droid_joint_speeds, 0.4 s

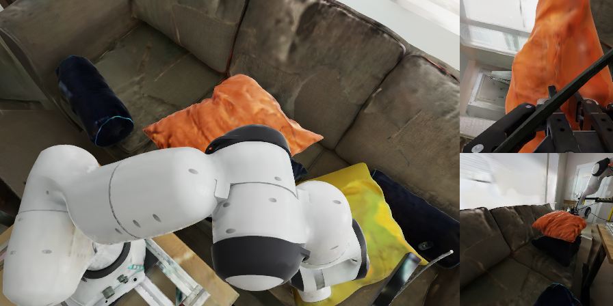R joints -46 58 -7 -111 76 75 89, 447 -151 486, 55 83 11, 23 -2 -97, 18. Camera 87 -297 1316, 33 30 -89, 67 -75 0

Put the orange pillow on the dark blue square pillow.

[-0.02, 0.29, 0.03, 0.32, -0.05, -0.07, 0.13, 1.00]
